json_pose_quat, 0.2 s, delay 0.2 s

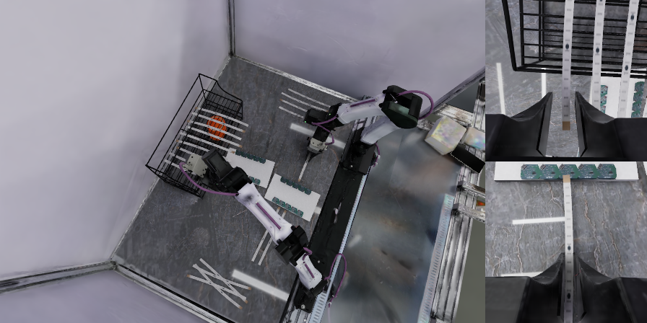R 187 -172 32, 2 85 -52, 100 -3 0, 8. L 507 124 173, 59 5 -81, 7 -100 -2, 27. Camera 305 291 1142, 12 -28 -95, -91 -42 1
{"right": {"position": [0.187, -0.172, 0.032], "rotation": [0.340, -0.626, -0.609, -0.349], "gripper": 0.008}, "left": {"position": [0.507, 0.124, 0.173], "rotation": [0.018, -0.951, -0.029, -0.309], "gripper": 0.027}}

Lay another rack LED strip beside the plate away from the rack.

{"right": {"position": [0.189, -0.168, 0.023], "rotation": [0.338, -0.627, -0.610, -0.348], "gripper": 0.000}, "left": {"position": [0.503, 0.126, 0.187], "rotation": [0.012, -0.946, -0.026, -0.322], "gripper": 0.029}}
